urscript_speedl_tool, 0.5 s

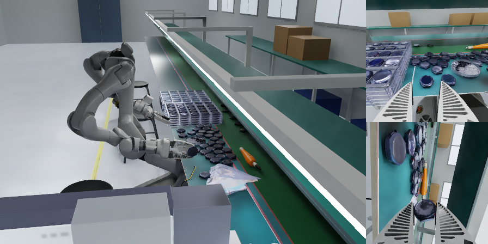R 42 732 1567, 99 13 2, 13 -98 15, 52. L -98 723 2008, 88 47 8, 9 0 -100, 65. Camera 806, 0 34 94, 100 0 0

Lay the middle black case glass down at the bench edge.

speedl(in_tool([0.066, -0.039, -0.026, -0.59, 0.25, -1.89]), a=5) # right
rq_move(231) # right
speedl(in_tool([0.000, 0.000, 0.000, 0.00, 0.00, 0.00]), a=5) # left
rq_move(116) # left
